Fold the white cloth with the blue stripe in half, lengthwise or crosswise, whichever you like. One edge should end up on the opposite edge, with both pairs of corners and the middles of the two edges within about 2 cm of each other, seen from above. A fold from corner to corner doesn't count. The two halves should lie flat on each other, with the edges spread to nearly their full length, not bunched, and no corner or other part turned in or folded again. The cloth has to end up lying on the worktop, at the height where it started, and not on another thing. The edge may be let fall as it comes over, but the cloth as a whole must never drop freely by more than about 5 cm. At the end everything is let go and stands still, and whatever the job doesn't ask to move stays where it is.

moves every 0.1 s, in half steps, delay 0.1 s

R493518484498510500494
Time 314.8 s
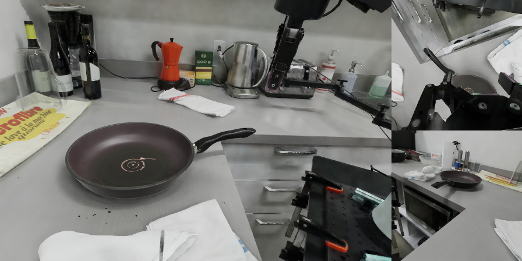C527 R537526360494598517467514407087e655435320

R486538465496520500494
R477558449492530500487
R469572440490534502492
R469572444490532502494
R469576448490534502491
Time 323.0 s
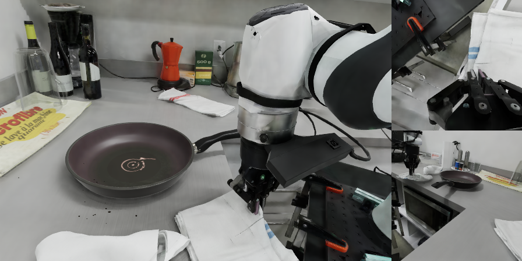C527 R536580339514599504411514456009e603428337

R437410473515514475490
R424434466515514473490
R414458462513516471490
R410496456512516469490
R408524451508516468490
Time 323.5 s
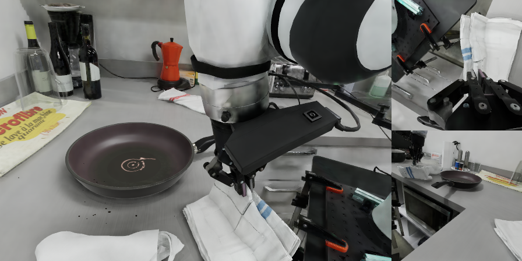C527 R526567335529595513412532465009e599429338

R414548454506516468490
R422558458503516470490
R437546469503512478490
R445536473503510482490
R453522478503506486490
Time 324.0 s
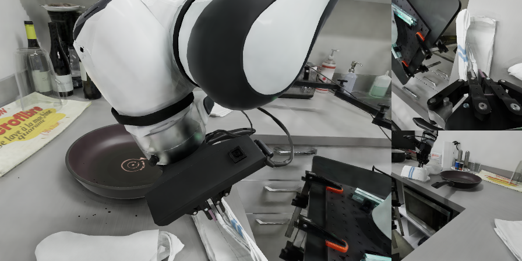C527 R515577328545588514416547473009e574442349

R457510482502506490490
R461504484502504492490
R469494488
R469490488
R471488489
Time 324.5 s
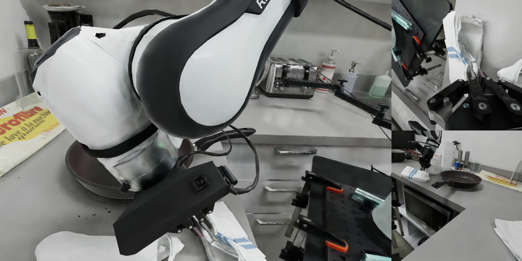C527 R510583326551585513419553476009e564451351

R469486486
R469488486
R467492486
R469492486
R473492489
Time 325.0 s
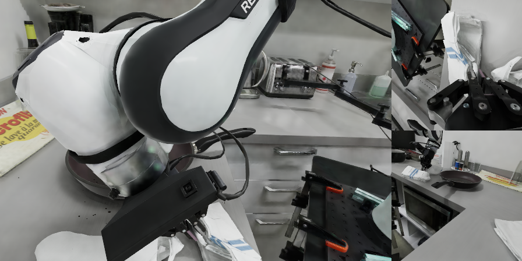C527 R508583325552584514419554477009e561453350

R476490491
R478488491
R480488491
R484488493
R490490496
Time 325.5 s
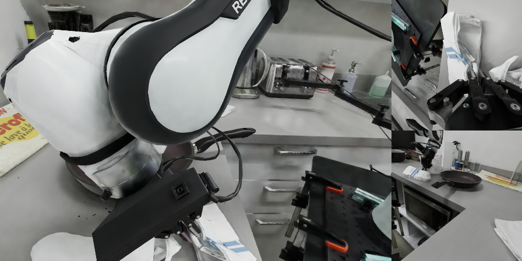C527 R505583324552585514419553477009e560454350

R496492498
R502494500
R504496500
R506496500
R506496500
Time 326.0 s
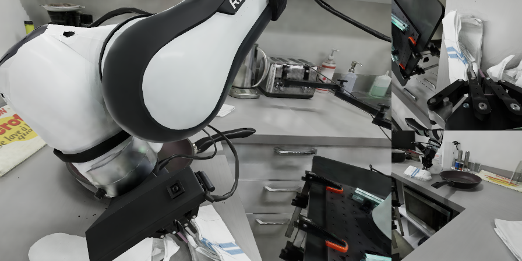C527 R504583323551585514418553477009e560454350

R504496500
R504496500
R504496500
R502496500
hold
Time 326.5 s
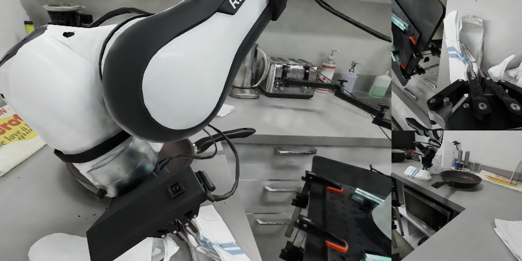C527 R504583323551585514419553477009e560454350

hold
hold
hold
hold
hold
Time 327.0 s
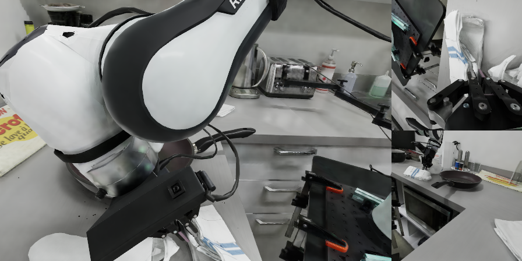C527 R504582323551585514419553477009e560454350

hold
hold
hold
hold
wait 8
R502502500500500498514
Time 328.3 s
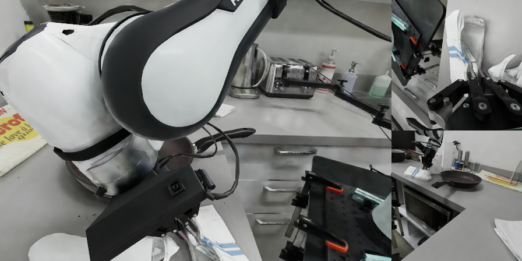C527 R504582323551585514418553477009e560454350

R502502500500500498510
R502502500500500498510
hold
hold
hold
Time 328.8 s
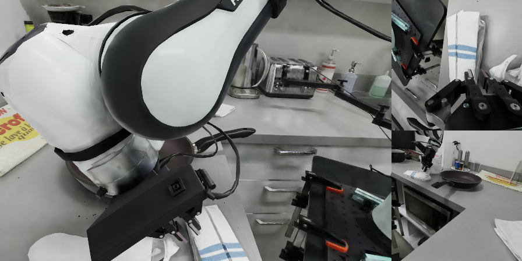C527 R505582323552584514419554477019e560454350

hold
hold
hold
hold
hold
R496490498500500500516
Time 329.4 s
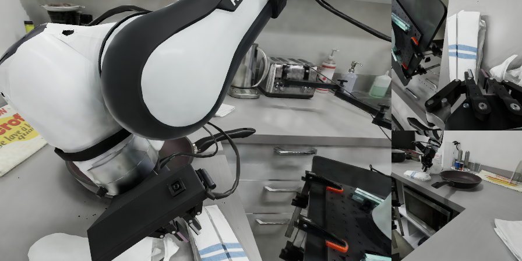C527 R505582323552584514419554477019e560454350

R492478498500500500515
R484450495495500514512
R476424493493500528500
R472398495490500544500
R478384501489498554500
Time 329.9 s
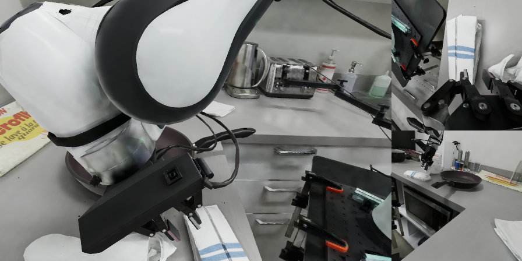C527 R502577321548587511416549476035e564451349

R490392507491498556500
R499406512493498554500
R511440515498498540500
R517470517501500524500
R517490515503500514500
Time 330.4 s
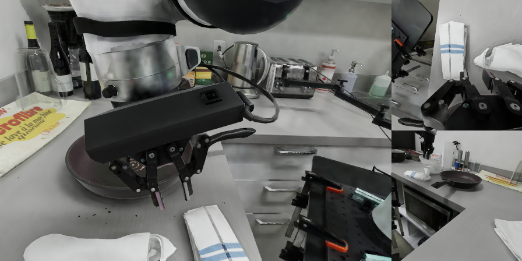C527 R497560320522597504406522473035e582436346

R509502510502500508500
R504504506500500508500
R500502506500500506500
R502498504
R502494502
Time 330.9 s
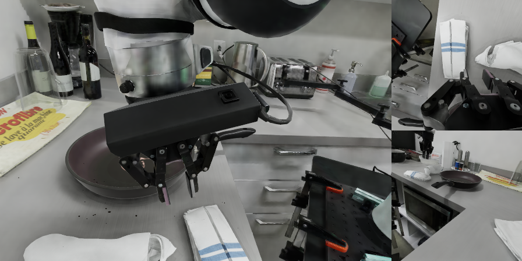C527 R498560321519598504405519474035e586434344

R502494500
R500496500
hold
hold
hold
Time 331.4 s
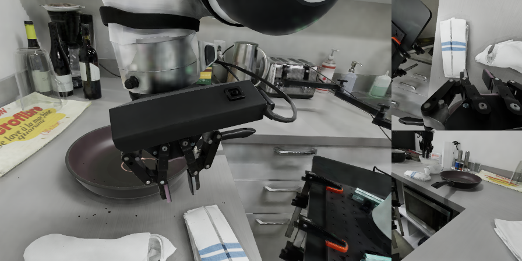C527 R499559322517598505405518474035e588433343

hold
hold
hold
hold
hold
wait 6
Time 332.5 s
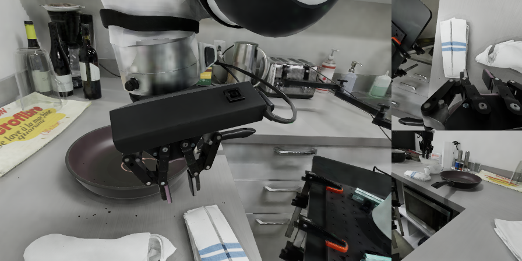C527 R499559322518598505405518474035e587433343

done
